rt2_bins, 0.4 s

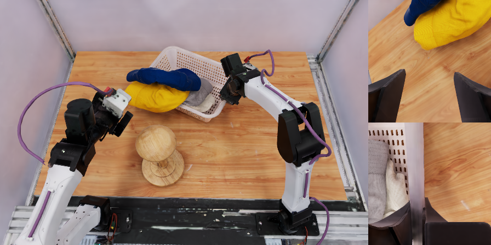R 448 -121 87, 52 0 -85, -46 -84 -28, 11. L 291 247 241, 87 -31 -37, -45 -80 -40, 66. Camera -170 13 951, 51 3 -86, 2 -100 -2

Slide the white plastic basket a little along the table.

0 149 112 128 128 129 161 255 128 128 128 128 128 128 65
